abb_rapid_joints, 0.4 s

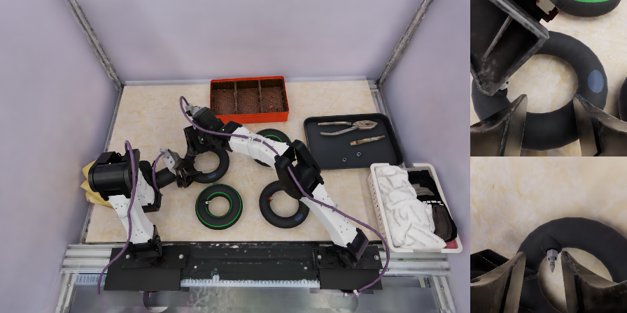R joints 51 141 121 -23 -7 23, 372 203 72, 34 64 -69, 57 -73 -39, 39. L joints 6 111 14 85 61 11, 307 195 53, 56 -82 -12, -82 -57 2, 50. Camera -160 10 979, 48 4 -88, 1 -100 -4
T_ROB_R: MoveAbsJ [50.8,141.4,121.1,-23.4,-7.2,23.4], vmax, fine, tool0;
T_ROB_R: g_MoveTo 38.8;
T_ROB_L: MoveAbsJ [6.0,111.1,13.6,84.6,61.3,10.9], vmax, fine, tool0;
T_ROB_L: g_MoveTo 49.9;

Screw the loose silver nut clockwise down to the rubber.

T_ROB_R: MoveAbsJ [53.8,144.1,123.6,-25.3,-4.2,-8.9], vmax, fine, tool0;
T_ROB_R: g_MoveTo 34.5;
T_ROB_L: MoveAbsJ [5.9,111.2,13.4,76.6,61.5,12.4], vmax, fine, tool0;
T_ROB_L: g_MoveTo 49.7;
